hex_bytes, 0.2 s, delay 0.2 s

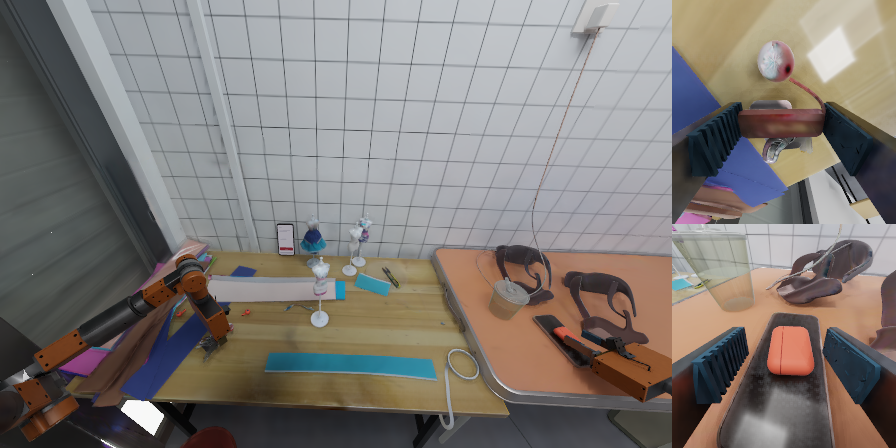R 724 642 370, -25 38 89, 96 0 27, 61. L -360 683 402, -1 100 -2, 75 -1 -66, 62. Base. Camera 739, 1 56 83, 100 -2 0

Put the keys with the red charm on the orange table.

86961984F8947747844C37377E47D974C6388AC742800800800
